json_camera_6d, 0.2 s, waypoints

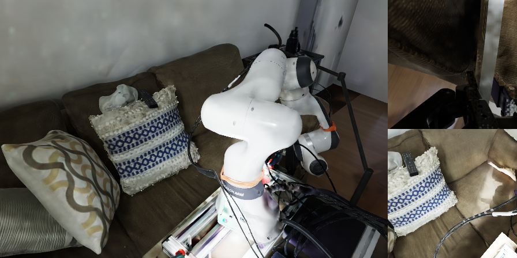R 569 131 1428, 19 -8 98, -2 -100 -7, 21. Camera 1158, 0 -82 -57
{"arm": {"position": [0.569, 0.131, 1.428], "rotation": [-0.982, 0.007, 0.187, -0.021, -0.997, -0.073], "gripper": 0.021}}

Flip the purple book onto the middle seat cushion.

{"arm": {"position": [0.564, 0.109, 1.417], "rotation": [-0.985, 0.005, 0.174, -0.031, -0.989, -0.145], "gripper": 0.000}}
